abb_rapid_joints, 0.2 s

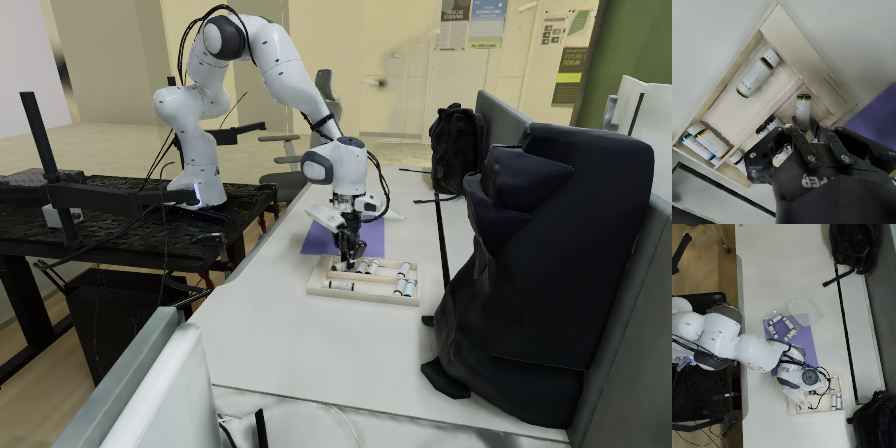R joints -29 41 4 -113 -5 153 -66, 544 -251 25, -1 0 -100, -70 72 1, 23. Camera 682 -1194 570, -16 90 -41, 98 18 0
MoveAbsJ [-29.1,41.1,4.5,-112.6,-4.9,153.0,-66.3], vmax, fine, tool0;
g_MoveTo 22.6;

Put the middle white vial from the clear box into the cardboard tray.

MoveAbsJ [-29.4,40.4,4.6,-113.1,-4.3,153.0,-67.4], vmax, fine, tool0;
g_MoveTo 0.0;
